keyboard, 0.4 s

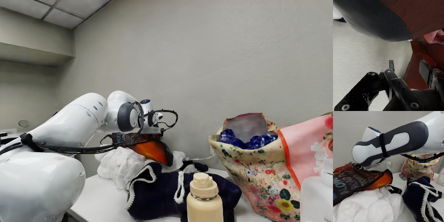R -85 224 1226, 14 80 59, -98 2 20, 47. Camera 437, 0 2 100, 100 6 0

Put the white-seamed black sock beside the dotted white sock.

> r2 s1
